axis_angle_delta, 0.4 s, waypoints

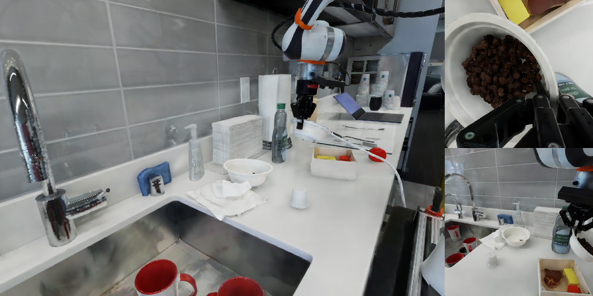R 457 -365 139, 4 10 -99, 17 98 10, 8. Camera 108 462 338, 64 -71 -31, -75 -66 -4

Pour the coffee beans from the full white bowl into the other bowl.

position: -5.4 11.1 4.5; rotation: -0.83 0.34 -0.45 9.1; gripper: 0.8
